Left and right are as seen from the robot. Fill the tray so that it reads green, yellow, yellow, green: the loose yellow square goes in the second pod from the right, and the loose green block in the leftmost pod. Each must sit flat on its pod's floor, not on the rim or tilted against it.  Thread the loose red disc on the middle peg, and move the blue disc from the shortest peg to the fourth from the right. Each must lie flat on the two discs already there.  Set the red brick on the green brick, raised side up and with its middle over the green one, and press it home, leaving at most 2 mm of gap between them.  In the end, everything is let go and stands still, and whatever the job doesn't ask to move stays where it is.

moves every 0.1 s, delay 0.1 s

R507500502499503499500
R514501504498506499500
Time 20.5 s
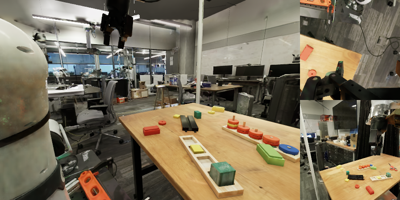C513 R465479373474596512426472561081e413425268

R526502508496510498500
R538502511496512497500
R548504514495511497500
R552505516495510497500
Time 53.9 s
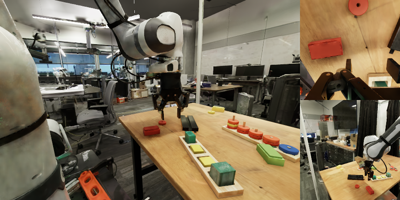C513 R517546367501600502599498511057e442415301

R489512551
R490513548
R492514543
R496512533
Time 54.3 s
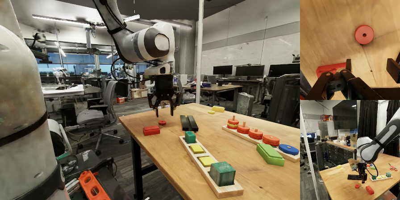C513 R513548379501600501599499511057e446416307

R499515524
R501518518
R501519514
R500516512
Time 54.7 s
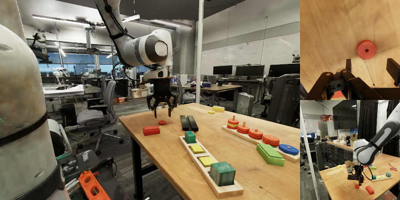C513 R512553383500600501599500510057e450417311

R500514511
R501512510
R501512509
R501511508
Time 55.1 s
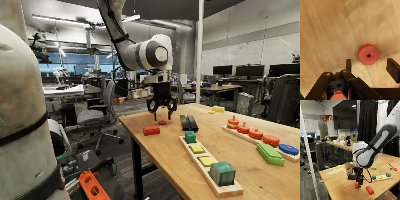C513 R512556384500600501599500510057e452418314

R501511508
R501511508
R501509507
R501507507
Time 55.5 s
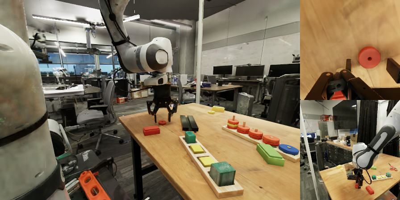C513 R512558384500600501599500510057e453418315

R501505507
R501503507
R501503507
R501502506
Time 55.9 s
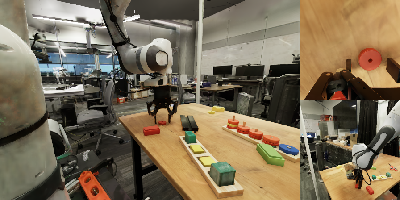C513 R512559385500600501599500510057e454419316

R501502504
R502502501
hold
R501500498
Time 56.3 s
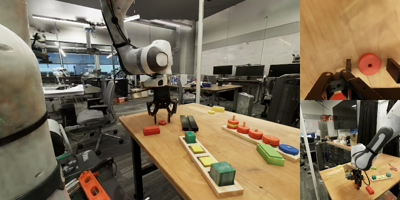C513 R512559386500600500599500511057e454419317

R501499498
R501499498
R501499498
R500499498
R500499498
hold
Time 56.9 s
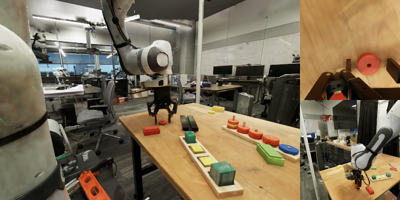C513 R513559386500600500599500511057e455419317

hold
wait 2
R499499499500499500460
R499499499500499500460
R499499499500500500460
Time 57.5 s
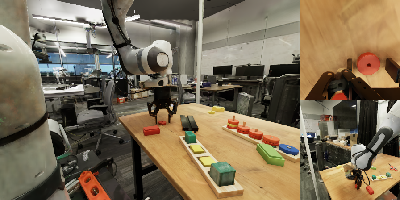C513 R513559386500600500599500511044e455419317

R499499499500500500460
R499499499500500500463
R499499499499500500463
R499499499499500500464
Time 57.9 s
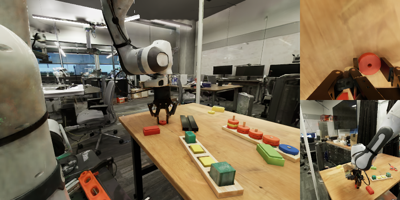C513 R513559386500600500599500511036e455419317

hold
hold
hold
hold
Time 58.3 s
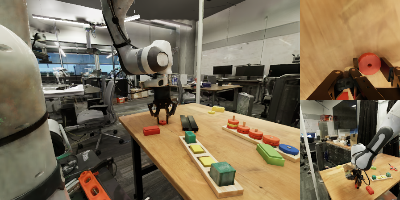C513 R512559386500600500599500511036e454419317

R499495500
R500491500
R502484500
R505478499501499500490
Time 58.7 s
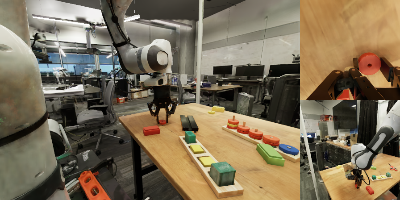C513 R512557385500600499599500511036e453418315

R516473493
R527470488
R537474482
R543479480501497501490
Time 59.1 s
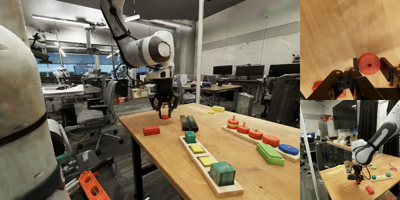C513 R518549382501600499599499510036e451417312

R542484481501497502490
R543489482501496502490
R543492482501496502490
R543495484501497502490
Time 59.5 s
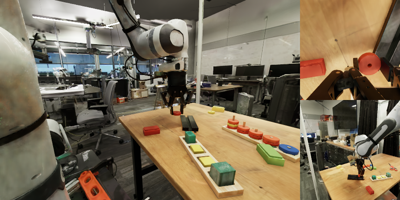C513 R530544375501600499599499511036e452417309

R544498484501497502490
R546500484501497502490
R546502485501497502490
R547503484501497502490
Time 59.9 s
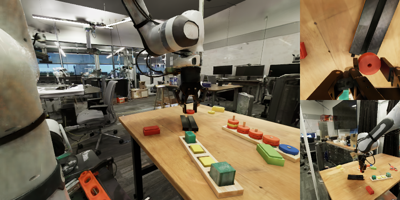C513 R542541368502600499599498512036e455418309

R548504484501496502490
R547505485501496502490
R547506485501497503490
R548507485501497503490
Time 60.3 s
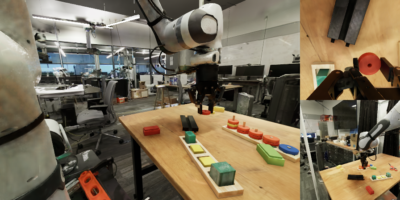C513 R554540361502600499599498513036e460419310

R547507486501497503490
R548508486502497502490
R549509486502497502490
R548510487502497502490
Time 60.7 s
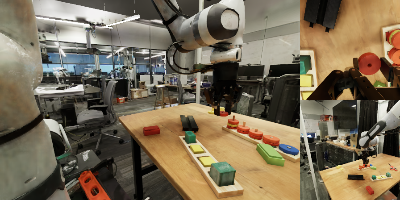C513 R566539354502600499599498513036e467422312

R548511486502497503490
R546512488502497503490
R542513490502497502490
R532513495502497502490
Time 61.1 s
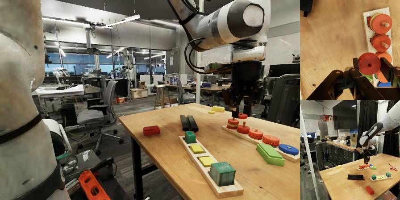C513 R578540348501600499599499514036e473425313

R527513497502496502490
R523513499502496502490
R522513499502497502490
R519512499502497501490
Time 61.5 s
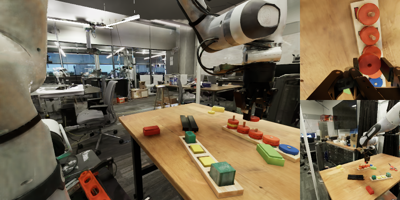C513 R584541346501600499599499515036e478427314

R516514501502497501490
R512516502502497501490
R510518503502497501490
R509517504502498501490
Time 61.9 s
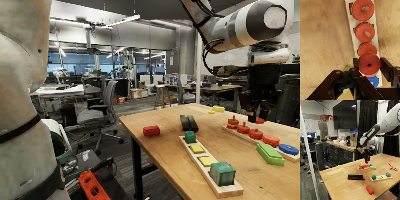C513 R586543345500600498599500515036e480429315

R509517504502498501490
R509517504502498500490
R509515504502498500490
R509513504502498500490
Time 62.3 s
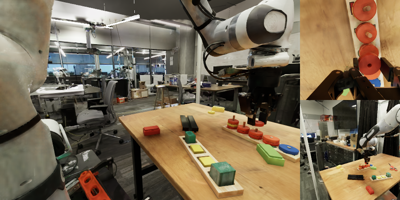C513 R585545344499600498599501515036e481429315

R510511504502498500490
R510510505503498499490
R510509504503498499490
R509510504503498499490
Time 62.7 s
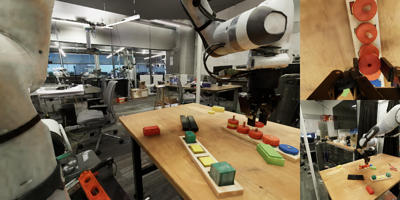C513 R586545345499600499599501515036e482430316

R508509503
R506507503
R504504503
R501500503
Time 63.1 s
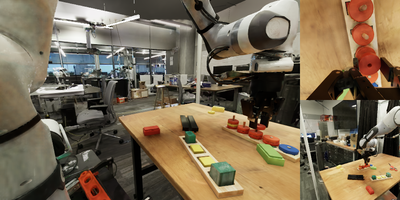C513 R588548345500600501599500517036e483431316

R500498502
R499498501
R498498499
R498499499
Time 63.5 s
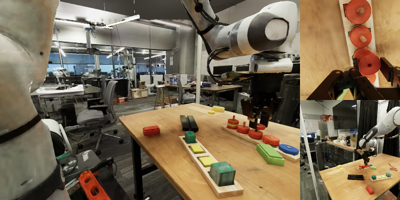C513 R588548346500600500599500517036e483431317

R498499499
R498499499
R497499499
R497499499
R497499499
R497499500
R496498500
R496499500
R496500500
R496501500
R496501500
R496501500
R497501501
R497501501
R498501501
hold
R500501500
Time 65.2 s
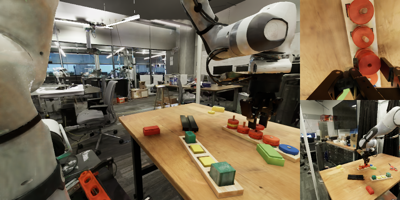C513 R587548346500600500599500517036e483431317

hold
R501502500
R501502500
R501502500
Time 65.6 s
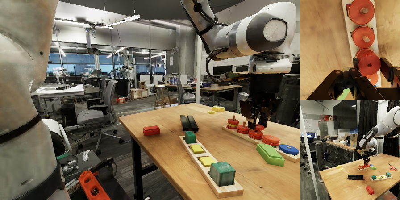C513 R587549346500600501599500517036e483431317

R501502500
R501502500
R501502500
R501503500
R501503500
R501504500
R501503500
R501503500
R502503500
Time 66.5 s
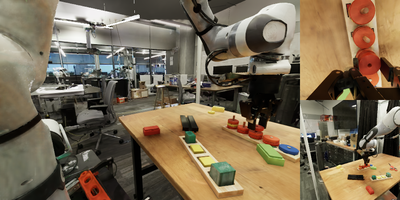C513 R587549346500600501599500517036e483431317

R501503501
R502503501
R502503500
R502502500
R502501501
hold
R502499501
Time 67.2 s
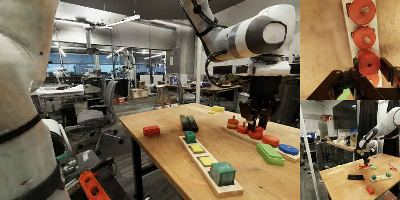C513 R587550346500600501599500517036e483432317

R502499501
R502499501
R502499501
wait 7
R499501500
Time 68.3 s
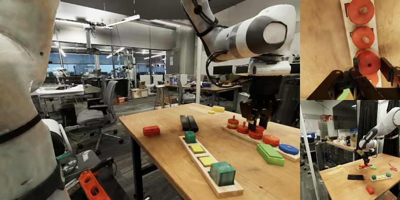C513 R588550346500600501599500517036e484432317

hold
R499503500
R499503500
R499503500
R500503500
R500502500
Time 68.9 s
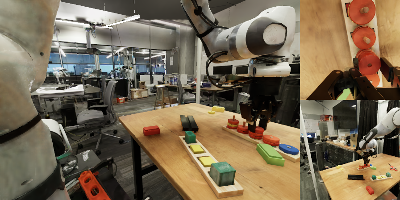C513 R588551346500600500599500517036e484432317

hold
R500501500500500500514
R501501500500500500513
R501501500500500500513
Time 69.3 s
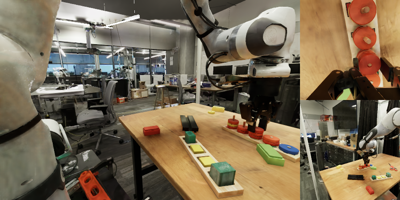C513 R587551346500600500599500517041e484432317

R500500500500500500507
hold
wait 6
R500493500500497500508
R500486499500495500509
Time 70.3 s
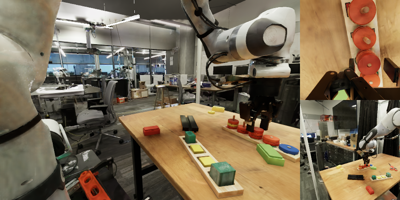C513 R588551346500600500599500517054e484432317

R504484486500492500506
R507484471499490500500
R509491458499490501500
R510496452499491501500
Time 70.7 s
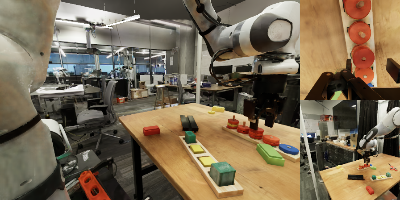C513 R591548341501600501598499522056e485432316

R508500455499491502500
R505501467499493502500
R503506477499492502500
R503510484500492501500
